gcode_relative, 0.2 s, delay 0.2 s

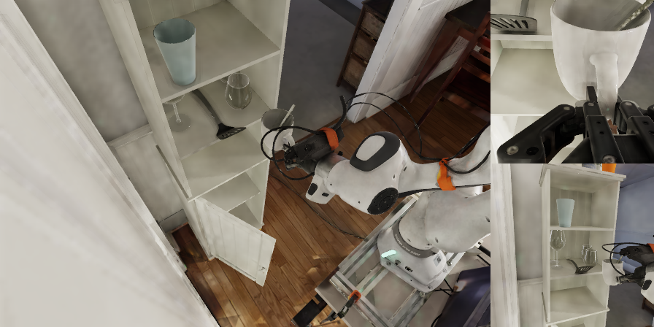R 402 170 658, 87 -12 -49, -13 -99 1, 16. Camera 79 605 1396, 41 -34 -85, -63 -77 0

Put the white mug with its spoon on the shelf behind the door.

G91 G1 X0.0 Y-1.3 Z-21.2 A0.1 B0.3 C0.8 S0.0
